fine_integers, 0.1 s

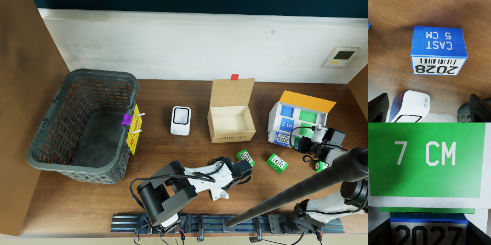R 337 -389 60, 63 -16 -76, -26 -97 -1, 58. L 187 103 90, 46 28 -84, -52 85 0, 75. Camera -119 211 940, 54 -3 -84, 0 -100 4
33681,-38891,6023,28455,-3814,10484,5790,18723,10314,9006,-7005,24916,2091,7544

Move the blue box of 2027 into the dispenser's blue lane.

32594,-38638,9235,28340,-3875,10687,5188,18718,10329,9002,-7006,24909,2076,7560
